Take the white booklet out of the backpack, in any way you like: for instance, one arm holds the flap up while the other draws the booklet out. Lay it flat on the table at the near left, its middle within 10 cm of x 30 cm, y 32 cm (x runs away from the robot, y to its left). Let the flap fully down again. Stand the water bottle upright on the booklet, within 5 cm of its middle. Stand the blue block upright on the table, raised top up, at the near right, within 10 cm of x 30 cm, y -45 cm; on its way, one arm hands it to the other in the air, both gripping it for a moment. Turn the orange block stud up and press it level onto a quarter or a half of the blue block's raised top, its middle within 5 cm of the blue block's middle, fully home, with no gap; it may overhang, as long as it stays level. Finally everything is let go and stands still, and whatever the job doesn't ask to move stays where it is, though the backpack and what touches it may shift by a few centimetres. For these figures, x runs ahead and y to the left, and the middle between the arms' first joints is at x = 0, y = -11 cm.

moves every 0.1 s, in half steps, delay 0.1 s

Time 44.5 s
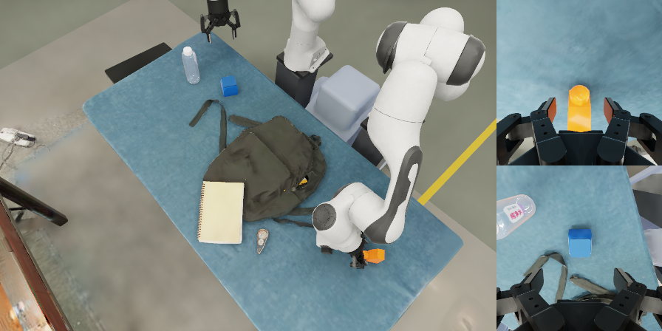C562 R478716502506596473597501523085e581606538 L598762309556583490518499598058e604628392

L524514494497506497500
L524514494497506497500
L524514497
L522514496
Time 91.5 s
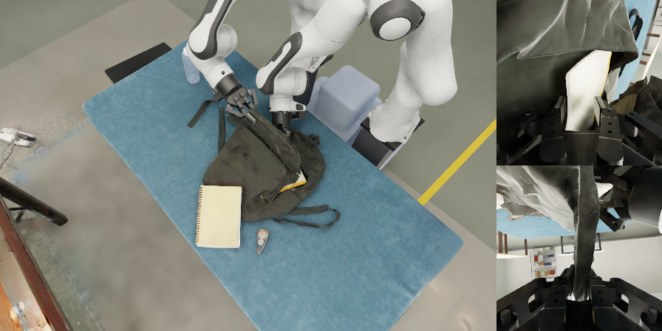C562 R508719412562533429577491564010e536611505 L534761399501553415525418449036e590623435

hold
hold
hold
hold
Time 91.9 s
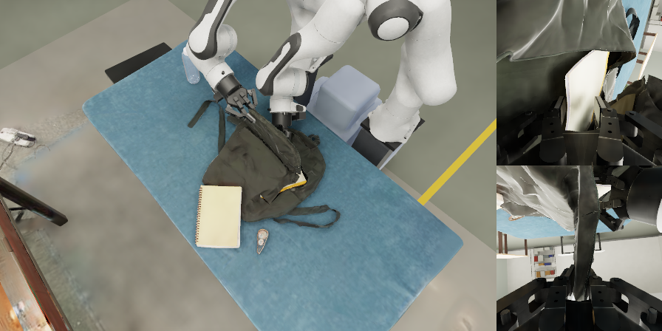C562 R508719412563533429577491564010e536611505 L534761398501552414524417450036e589624435

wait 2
L500500494500500497500
L502498489
L501496493494500495482
L499492499491500495482
L497482503487500494465
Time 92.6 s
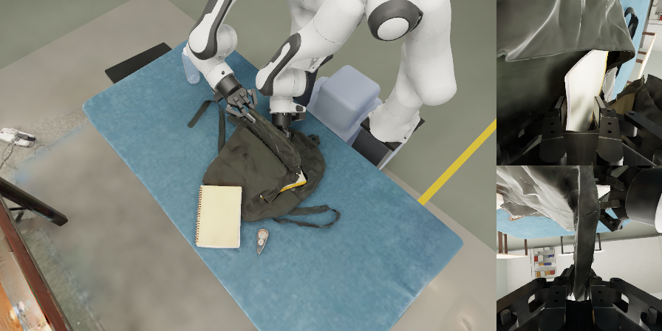C562 R508719412563533429577491564010e536611505 L534761398501551414523416451027e589624435

L495472509483500493480
L499478510488498495483
L498486511496496499486
L499486510499494501487
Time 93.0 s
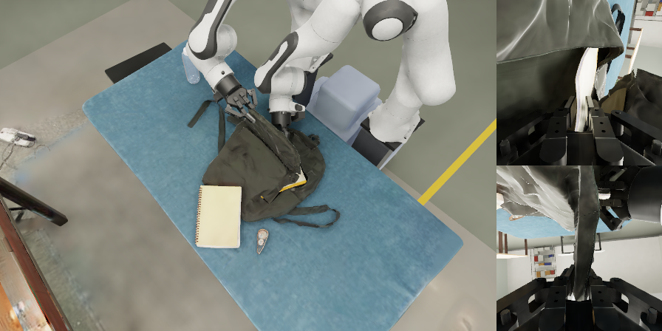C562 R508719412562533429577491564010e536611505 L534759398502544410518411457013e587626437

L498484509500494503487
L498484509500494503490
L499484507500494503490
L500486508500494503490
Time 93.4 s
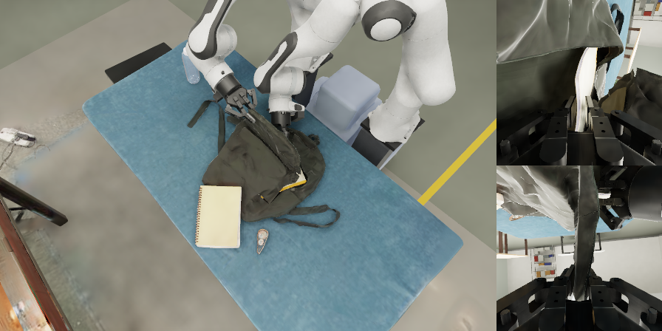C562 R508719412562533429577491564010e536611505 L534759398503544410518411457013e587626437

L500486506
L502488504
L503490503
L503492500
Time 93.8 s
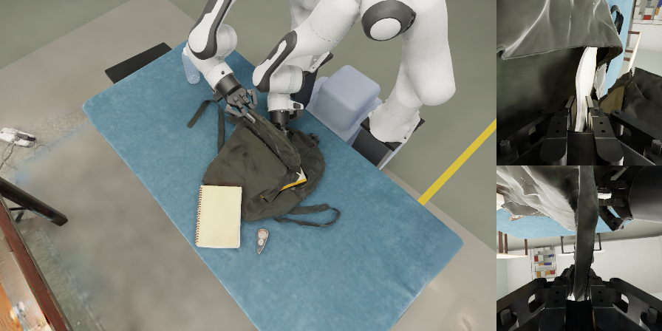C562 R508719412562533429577491564010e536611505 L533758399504544410519412458013e587626437

L503492500
L503494500
L503494500
L503494500
L503494500
L504496498
L504496498
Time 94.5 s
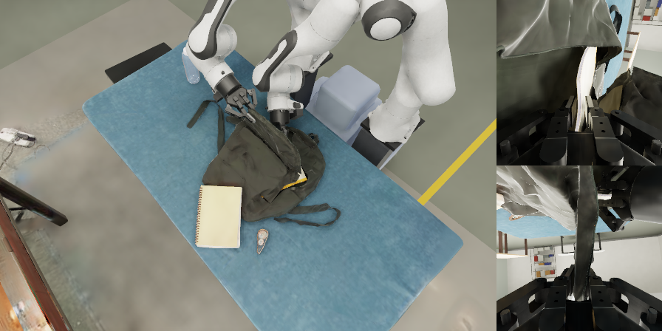C562 R508719412562533429577491564010e536611505 L533758399504544410520412458013e587626437

L504498498
L504498498
L504500498
hold
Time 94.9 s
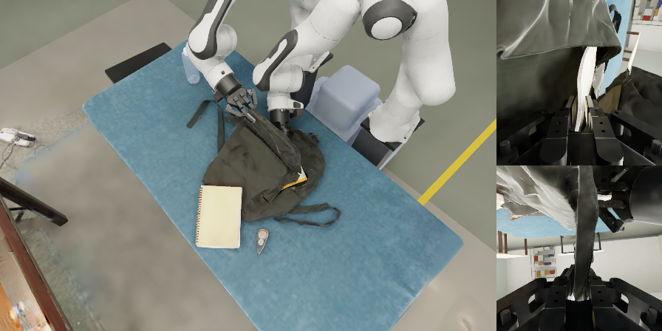C562 R508719412563532429577491564010e536611505 L534757399504544410520412458013e588625437

hold
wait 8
L496496504496502496490
L493488507492504491490
L487482515489506485490
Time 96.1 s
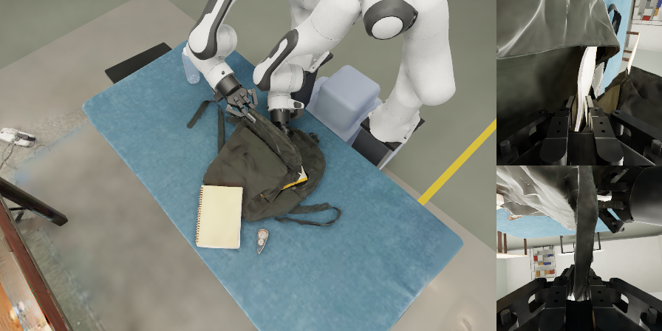C562 R508719412563532429576491564010e536611505 L534757399504543410520411458013e588625438

L480478520486506480490
L473480527487506478490
R497498497 L469486532490506478490
L468494536495504479490
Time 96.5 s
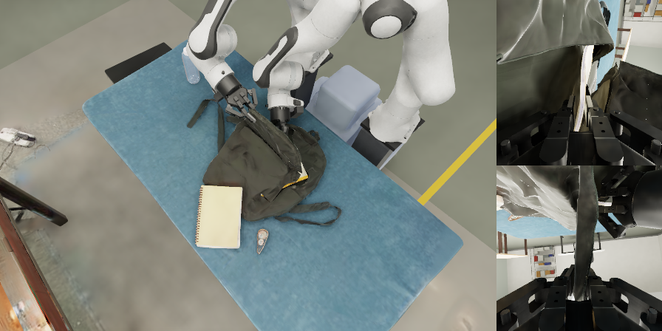C562 R508719413562532429577491563010e536611505 L533753399504538408514408462012e588625438

R501498496 L472500534495504482490
R505498494 L471502536495504482490
R505498494 L470504537495504482490
R505498494 L467504540496504480490
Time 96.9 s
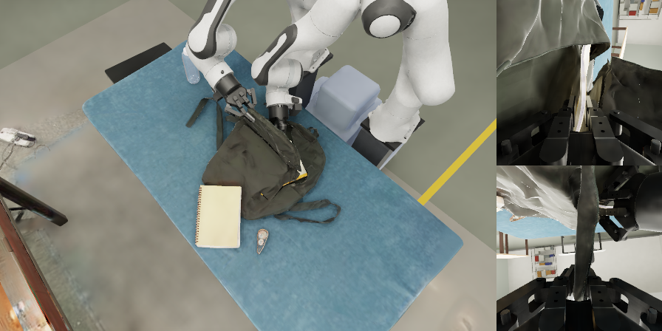C562 R508719413562532429577491563010e536611505 L532752400505537407510407464011e588625439

R505498494 L464504543496504480490
R505498494 L466506542496504483490
R505498494 L468508539496504486490
R504498496 L471508536498504487490
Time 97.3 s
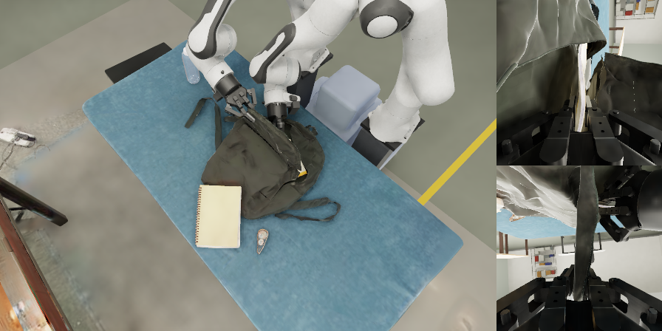C562 R508719413562533429577491563010e536611505 L531751402506536407507407464009e587626440

R501496496 L473508530497504489491
R500496497 L475506528497504489491
R499496499 L473506527497504489491
L476506524498504490491
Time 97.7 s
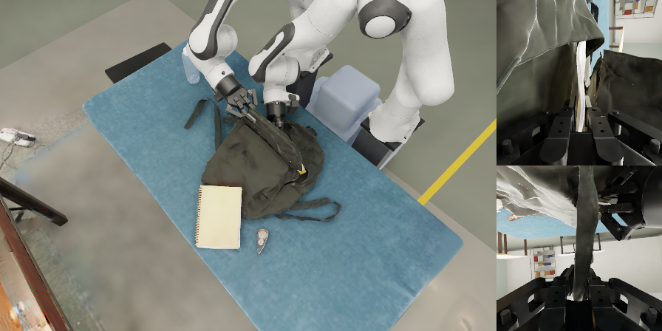C562 R509719412563533429576491564010e536611505 L530751404506536407505407465009e586627441

R496498502 L481508515498502493491
R497500503 L492510500
R497500503 L502512486
R499500504 L507512483
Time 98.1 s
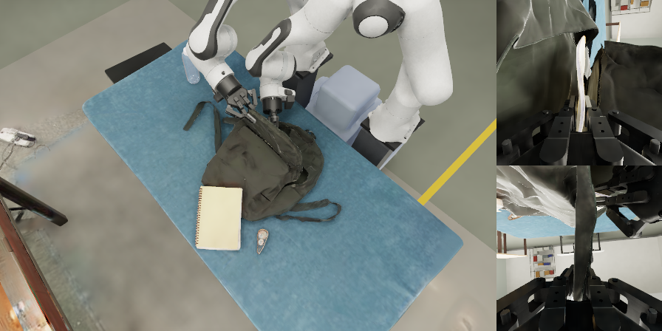C562 R508719412563533429576492564010e536611505 L527751408505534406502406466009e585629443

R499500504 L509508484
R499500504 L506506490
R499500504 L504504496
R499500504
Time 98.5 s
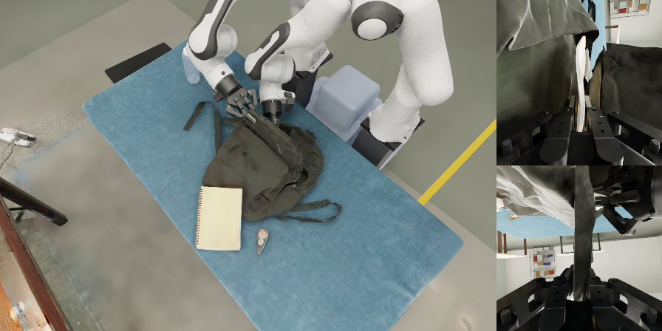C562 R508719412563533429576492564010e536611505 L528752406507534406502406466009e584630442

R499500504
hold
hold
hold
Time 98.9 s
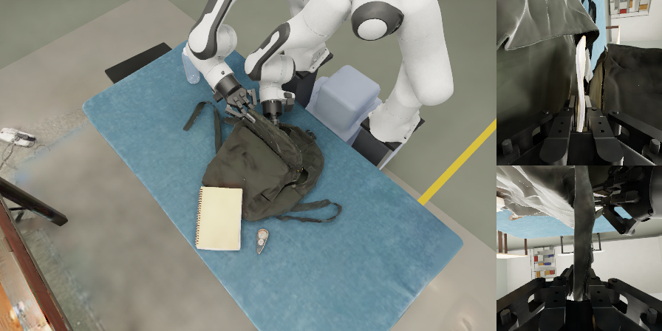C562 R508719412562533429577492564010e536611505 L528752406507534406502406466009e584630442

hold
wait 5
L500492500494504486491
L499484501487506472491
L508476509482504463491
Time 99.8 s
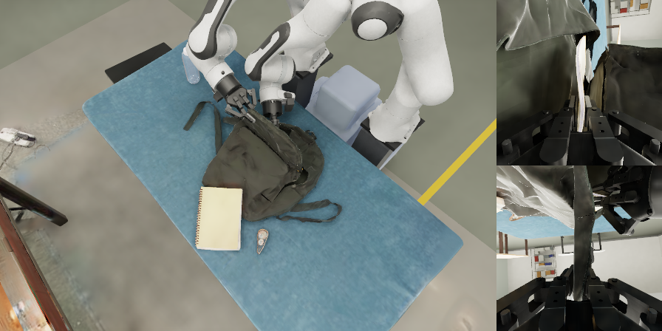C562 R508719413562533429577491563010e536611505 L528752406507534406497406466009e584630442

L514474518479502460491
L529474531480494469491
L536474540482490478491
L546470551485482487491
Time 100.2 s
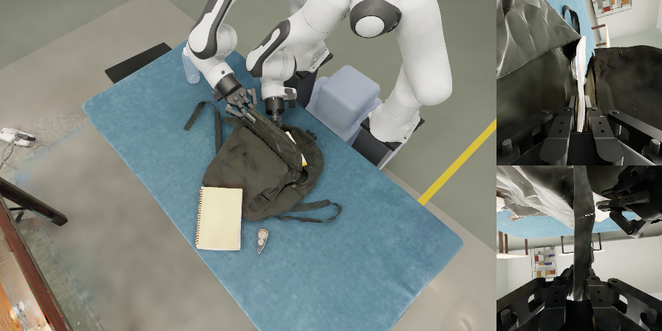C562 R508719413562533429577491563010e536611505 L532749408510528404482406471009e584630445

L553466558487478491491
L540470546490480494491
L544464544487476497491
L551458542487470499491
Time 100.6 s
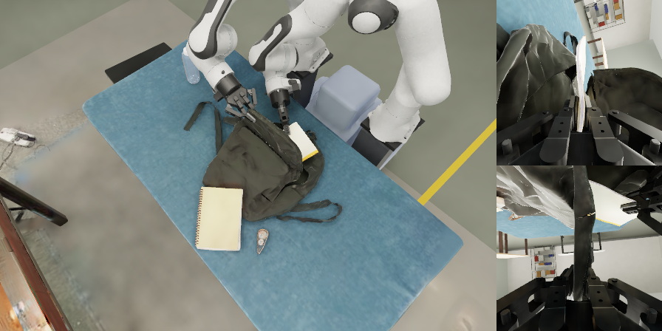C562 R508719413562533429577491563010e536611506 L541746417520524405480406472009e584630448

L549456538486470501491
L557454538486466504491
L566448534485462505491
L563450529485464505491
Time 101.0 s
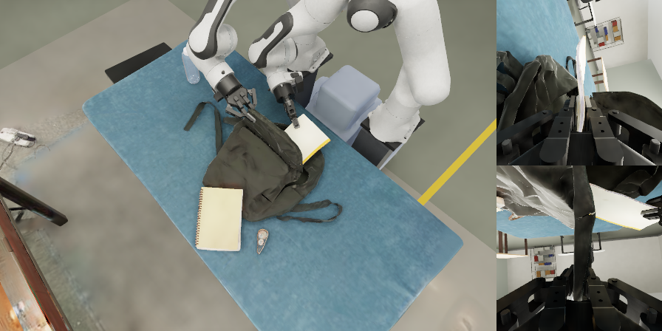C562 R508719413562533429577491564010e536611506 L551742423535521409484405472009e585630450

L566448507486468506491
L570448487486470506491
L580448470486468506491
L566454468488476505491
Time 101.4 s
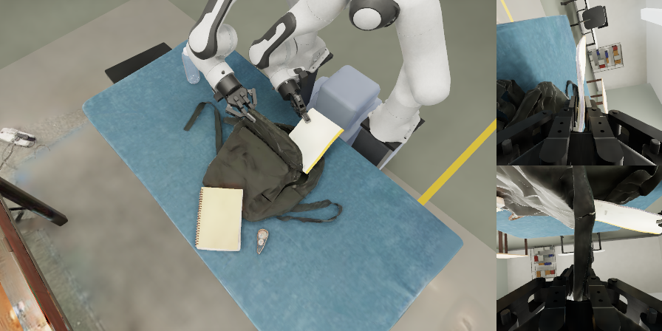C562 R508719412562533429577491564010e536611506 L559739424546519414489404473009e586628449

L571458453486478506491
L572460446486482509491
L580464440488484511491
L564470452491488510491
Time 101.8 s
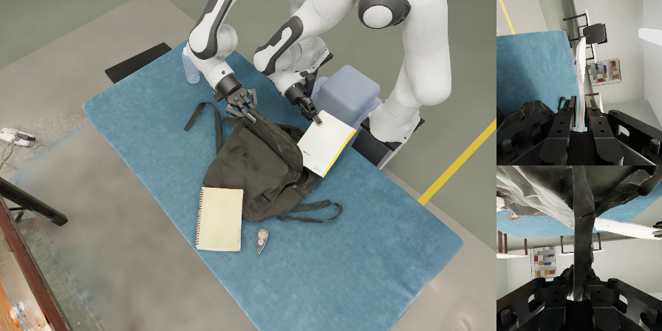C562 R508719412563533429577491564010e536611506 L568735418555517418493403476009e590624446

L561474447492492512491
L560476441492494515491
L564478431491496516491
L550478440491500513491
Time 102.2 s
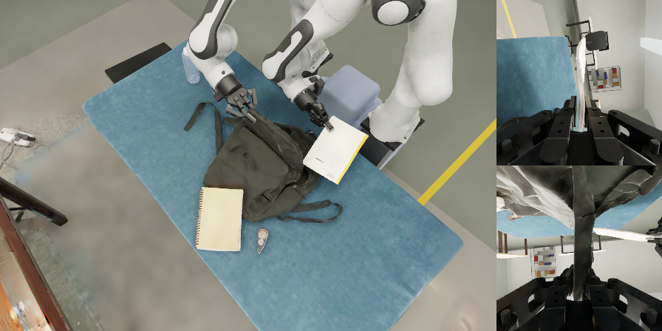C562 R508719412563533429577491564010e536611506 L578734410558518421499403477009e596619443

L548476433490502515491
L548476428488502516491
L553478419488504516491
L543478434490502515491
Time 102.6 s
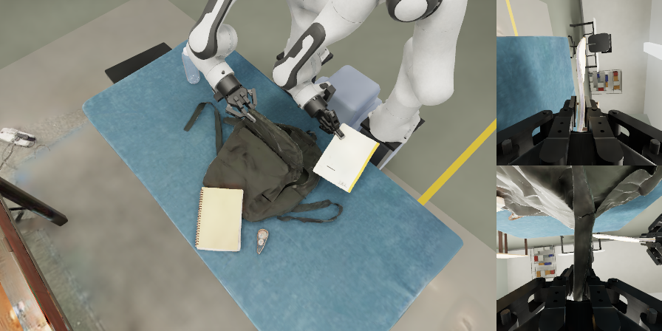C562 R508719413562533429577491564010e536611506 L586734401557520421505402479009e602615440

L545478431490502515491
L547476429490504515491
L552476420488504516491
L542478435490502515491
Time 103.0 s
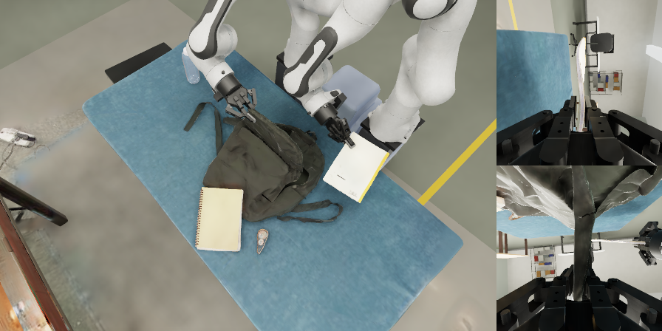C562 R508719413562533429577491563010e536611506 L594733392556521420510402481009e608612437

L546484434491502516491
L544488429491502516491
L551494422491502519491
L540492437492502515491
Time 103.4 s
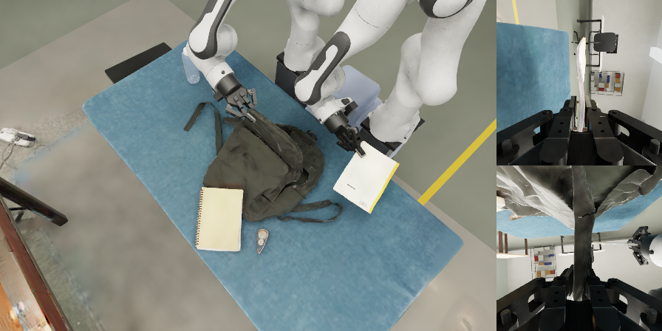C562 R508719413562533429577491563010e536611506 L601734383555524420516403482009e613609435

L543502439494502516491
L542514438495502517491
L534514444495502517491
L539526444497500516491
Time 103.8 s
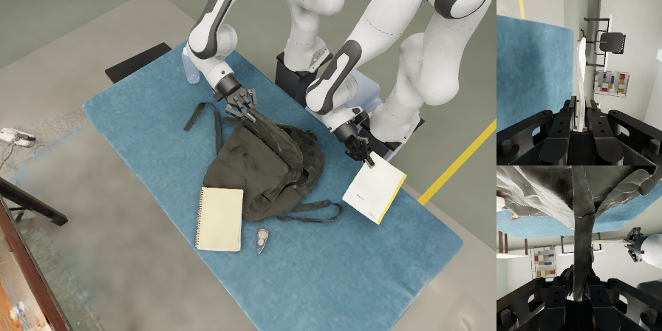C562 R508719413562533429577491563010e536611506 L607737376554528420521404481009e616608432

L538536443498500517491
L530532451497502516491
L531542450500500516491
L531550450500500516491
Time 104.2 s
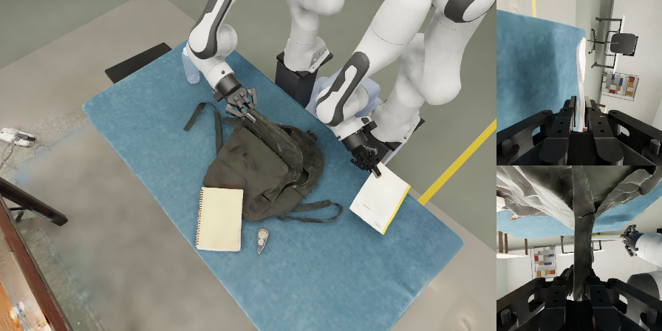C562 R508719413562533429577491563010e536611506 L614744369551536422530407477009e617608428

L524544455498500511491
L520550459498500511491
L512552465496500510491
L505544470496500507491
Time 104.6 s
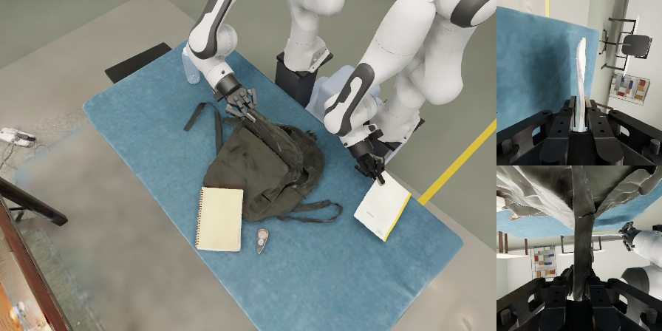C562 R508719413562533429577491563010e536611506 L618752366548543424537411473009e616609424

L503540473495500506491
L496536472495502506491
L490534469495502506491
L488532471496502504491
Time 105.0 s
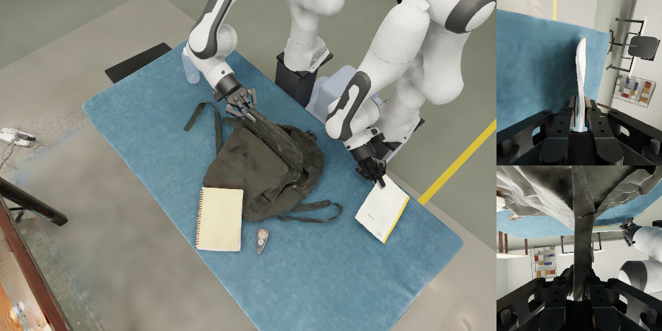C562 R508719413562533429577491563010e536611506 L620756366547545424540412473009e612611421

L488534471499500504491
L486536471499500504491
L486538471500500506491
L487542472
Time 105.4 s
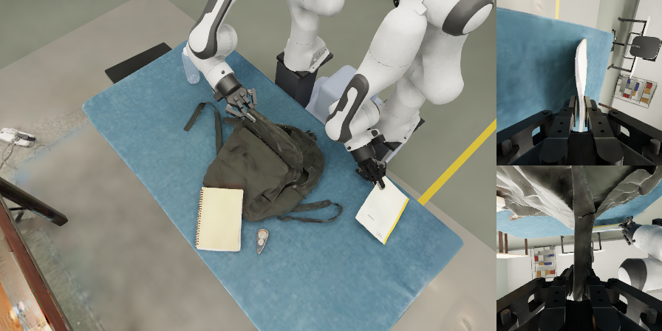C562 R508719413562533429577491563010e536611506 L620758366546546424542413473010e611612421

L489542474500500506491
L489540474
L489538477
L489536477
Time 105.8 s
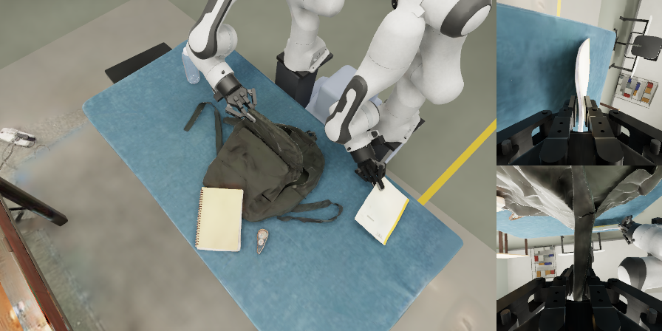C562 R508719413562533429577491563009e536611506 L620758365545546424542413473010e610612420

L489536477
L489536477
L489536477
L489536477
L489536477
L489536477
L489536477
L489536477
L489536477
L489536477
L500500500500500500490
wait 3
L503506497502500504514
L505510497505500507514
L507522495505500510520
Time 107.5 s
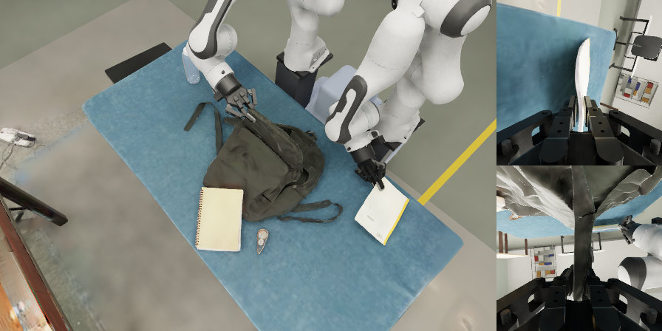C562 R508719413562533429577491563009e536611506 L620759366545548425543414471018e610612420

L506526490505500512512
L498520485499500510506
L489518485498500509500
L467512495495502506500
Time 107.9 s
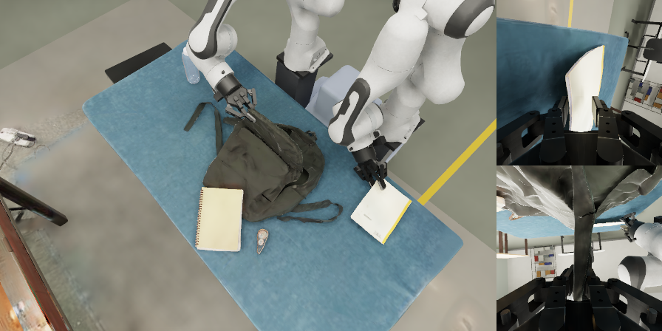C562 R508719413562533429577491563009e536611506 L621763368543554428547418467030e611612419

L451508504493502505500
L433502512492502503500
L422496519490502502500
R504500504493496507491 L437466505490502499520
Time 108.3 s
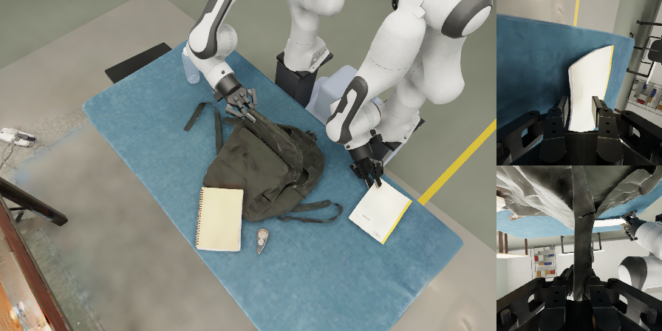C562 R508719413562533429577491563009e536611506 L615764372542556428550420466030e611612420

R506500508488492513491 L455436487491502498520
R509498514484490518491 L474406472490502496519
R509498514488492513491 L485412468491500498507
R512500519488492516491 L504412453496500499500
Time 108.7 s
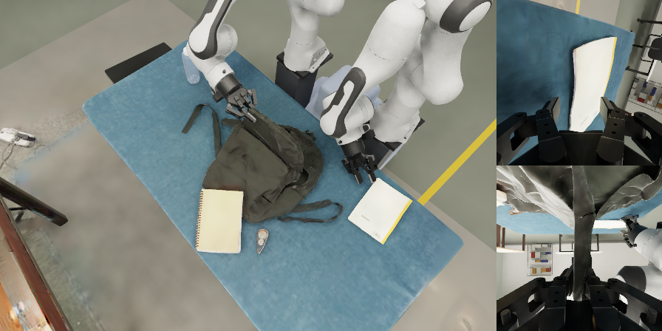C562 R508719413563532429575500566010e536611506 L610759373541555428549420466050e614610423

R515498522486492519491 L526418438499500499500
R519498527483492522491 L545420422501498499500
R516496525487496518491 L539436433
R517496529485498516491 L537440431503500500500
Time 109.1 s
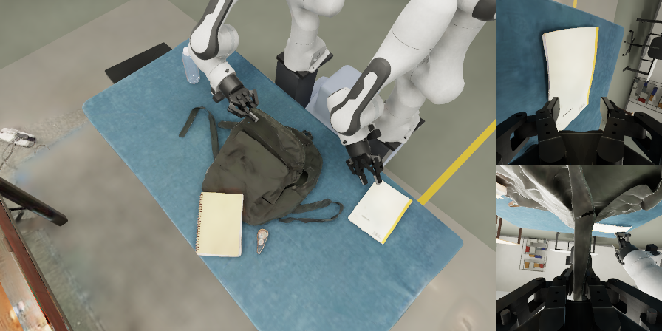C562 R511720414563532429571513569010e536611506 L613750365542557429549420465050e629605426

R519496530483500519491 L535442427504502501500
R520498531480502522491 L539440417504502501500
R514496526484506518491 L533448430
R514500526484508518491 L537446428501500499500
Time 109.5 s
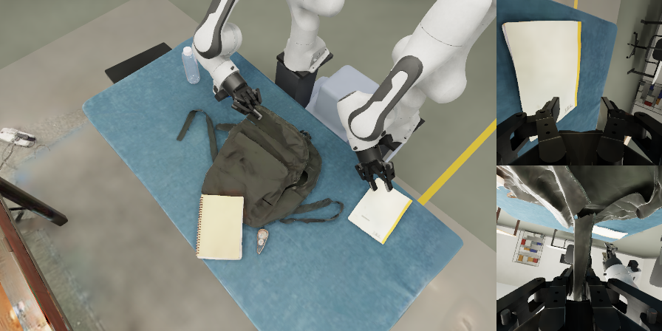C562 R514721418563532429567525570010e538610508 L618744357542561433550423461050e641604429

R514506526481508521491 L538442424501502499500
R517510529477510523491 L542438414504502498500
R511508523483510517491 L535446424
R514514526484510518491 L538442418501500499500
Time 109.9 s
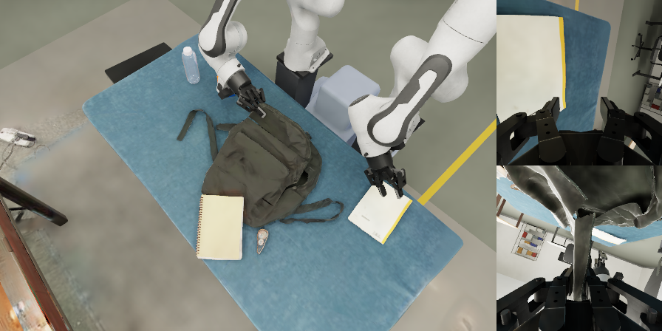C562 R517723421560530426564537568010e539609509 L622740350541564435551425457050e649604431

R516520530483510519491 L540440413500500497500
R520526534480510522491 L545436404503500497500
R514520529484510518491 L541444418
R513524530484508518491 L542442414501500496500
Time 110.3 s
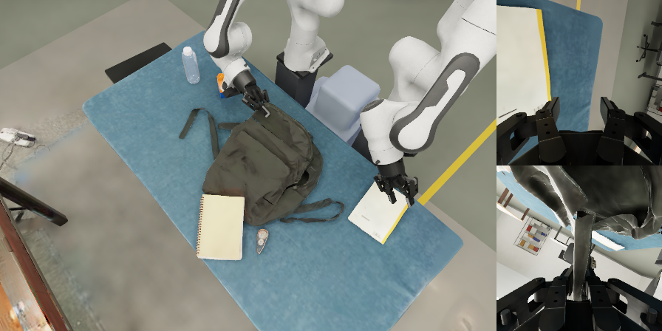C562 R521728425557528423560550563010e539609510 L626734340540568439552428454050e655604434

R512528529483508519491 L543440412501500496500
R513536530480508522491 L547434405502500494500
R508532524485508516491 L541444421
R504538522485508514490 L542442420502496494500
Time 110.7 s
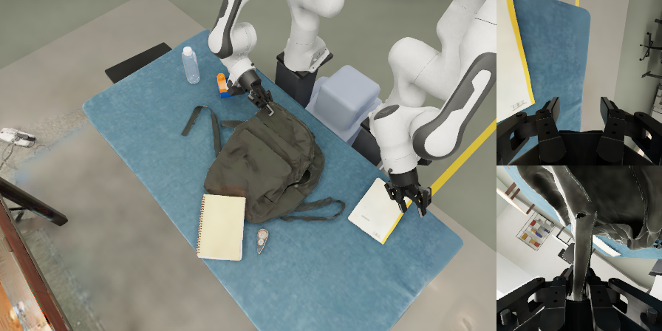C562 R525731429554527420554561558010e538609510 L630728330539570440551430451050e657604434

R502544518485508514490 L542442420504496496500
R502550518482508514490 L546438409507496495500
R498544514488508511490 L542448425505496494500
R498548514488508511490 L545448419505496494500
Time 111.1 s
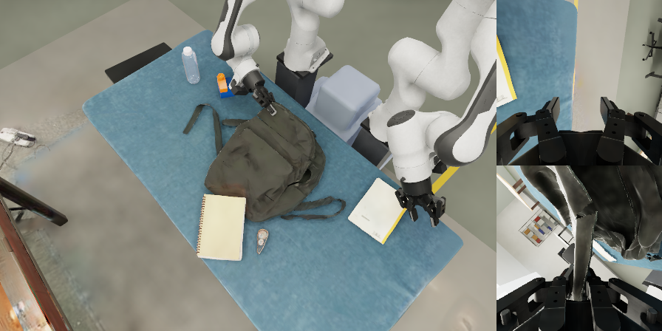C562 R527736432552525418550569553010e536611507 L633721321538573442552432448050e658605434

R498550514487508512490 L546450418508496494500
R498556514485508514490 L548446409509494492500
R497546513488508511490 L543458421507494493500
R493536507493508505535 L545460417506494490500
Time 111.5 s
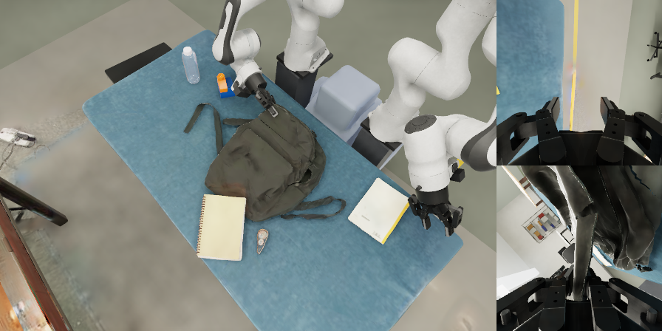C562 R529742434551522417545575548010e532613503 L637714313537575445553435446050e658605434

R489522503496508502535 L544464414508496491500
R486512498499508501535 L548460404511496491500
R484506494499508499523 L542468417508496491500
R486514501492508506511 L543464412508496488500
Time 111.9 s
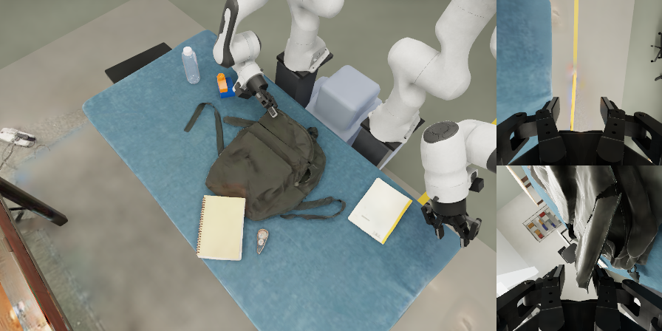C562 R529744435550522416544576547045e529615501 L641708304536578449554438443050e656604431

R491524508484508515500 L542462411509496490500
R498534514480508520500 L542456404512496489500
R502532513484506515500 L538466418508496488500
R505536515484504521500 L528478439505496488500
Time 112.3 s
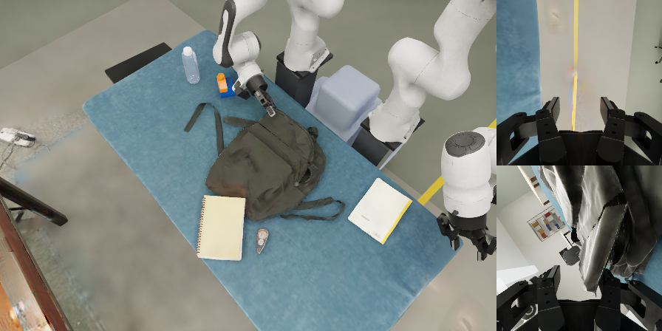C562 R528747436547520414538584540045e527617500 L645702295536580452554440440050e653604427

R505534515485500529500 L518494462502496489500
R504530514490496539500 L511502475504496490500
R502524513496494544500 L513502479502496491500
R501522514502494549500 L514500481502496491500
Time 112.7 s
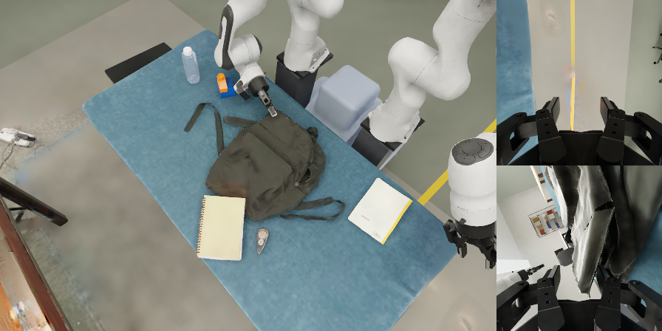C562 R529752439545522414521592534045e524620497 L645702292537580452553440440050e650604424

R503518511504492552500 L516498482501496493500
R508508512506490553500 L512498487502496494500
R509500511506490553500 L508500494
R500478530504494541500 L506500500
